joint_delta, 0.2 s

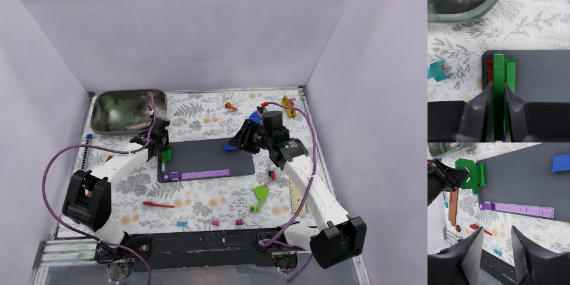R joints 16 75 67 -33 -22 40, 314 -125 235, 57 55 -61, 0 -74 -67, 38. L joints -25 100 68 -21 -19 -20, 405 168 92, 66 6 -75, 5 -100 -4, 10. Camera -81 -27 966, 48 -3 -88, -4 -100 1

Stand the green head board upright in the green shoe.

R500500500500500500501 L511498494504514491490
